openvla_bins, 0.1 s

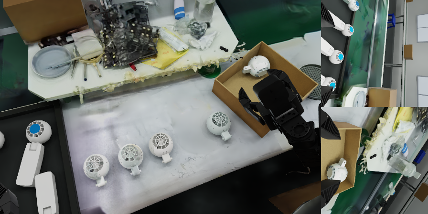R 240 -62 723, -15 -55 82, 79 -56 -24, 69. L -334 146 491, -52 -58 63, 85 -46 27, 94. Camera 730, 0 -48 -88

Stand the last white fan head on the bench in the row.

131 125 130 127 130 125 186 128 128 128 128 128 128 255
